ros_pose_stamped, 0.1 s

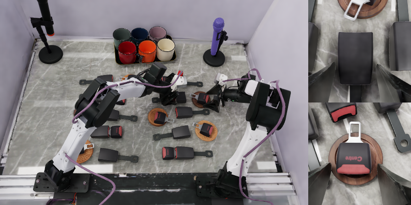R 397 -284 34, 27 86 -43, 95 -30 1, 74. L 403 -131 30, 10 -83 -54, -99 -12 -1, 64. Camera -165 12 963, 49 -4 -87, 2 -100 6
right_pose: {position: {x: 0.3971, y: -0.2837, z: 0.0337}, orientation: {x: -0.679, y: -0.502, z: -0.433, w: 0.315}}
right_gripper: {position: 0.0738}
left_pose: {position: {x: 0.4027, y: -0.1310, z: 0.0303}, orientation: {x: 0.654, y: -0.585, z: 0.360, w: 0.316}}
left_gripper: {position: 0.0639}

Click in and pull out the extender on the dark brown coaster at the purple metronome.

right_pose: {position: {x: 0.3975, y: -0.2836, z: 0.0482}, orientation: {x: -0.679, y: -0.502, z: -0.432, w: 0.316}}
left_pose: {position: {x: 0.4021, y: -0.1306, z: 0.0473}, orientation: {x: 0.654, y: -0.584, z: 0.362, w: 0.317}}
left_gripper: {position: 0.0642}
